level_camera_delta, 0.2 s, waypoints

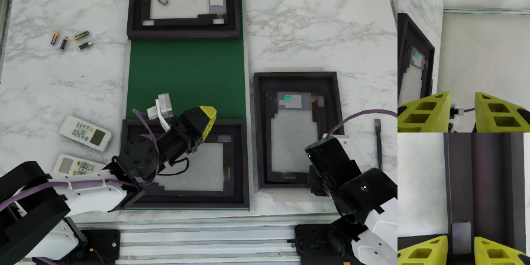R 280 819 151, 15 93 33, 99 -13 -8, 22. L 10 691 260, 76 3 65, 2 -100 3, 20. Camera 856, -2 95 30, 100 3 0

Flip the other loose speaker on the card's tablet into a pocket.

R502491504495500503511 L500500500500500500501
